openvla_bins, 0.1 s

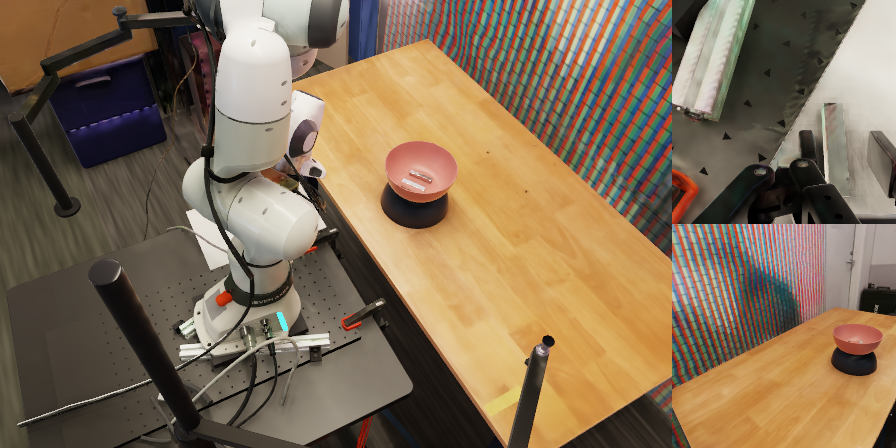R -167 20 1359, -32 88 35, -84 -44 33, 33. Camera 1079, 0 -62 -79

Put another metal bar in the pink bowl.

128 128 129 128 128 128 102
